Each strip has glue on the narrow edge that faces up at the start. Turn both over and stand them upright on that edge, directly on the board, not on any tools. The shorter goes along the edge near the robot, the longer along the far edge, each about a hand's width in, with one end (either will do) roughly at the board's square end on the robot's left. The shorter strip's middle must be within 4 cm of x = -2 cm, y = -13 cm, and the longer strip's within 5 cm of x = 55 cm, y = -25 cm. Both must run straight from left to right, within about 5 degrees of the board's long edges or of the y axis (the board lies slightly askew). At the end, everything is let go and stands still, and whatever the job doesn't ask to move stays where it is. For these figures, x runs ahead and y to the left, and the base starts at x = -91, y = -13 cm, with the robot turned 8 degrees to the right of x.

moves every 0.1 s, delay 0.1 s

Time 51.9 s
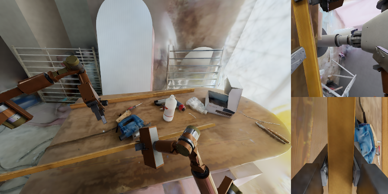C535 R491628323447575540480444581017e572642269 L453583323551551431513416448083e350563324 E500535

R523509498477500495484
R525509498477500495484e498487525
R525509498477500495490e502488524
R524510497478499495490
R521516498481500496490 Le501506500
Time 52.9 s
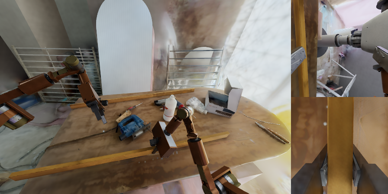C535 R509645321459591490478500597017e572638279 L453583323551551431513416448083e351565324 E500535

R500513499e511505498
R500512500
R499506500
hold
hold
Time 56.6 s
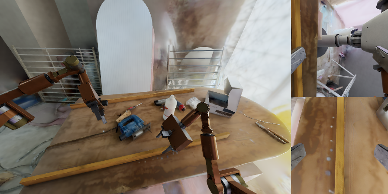C535 R519630323440579486478501597083e578637283 L453583323551551431513416448083e351565324 E500535

done
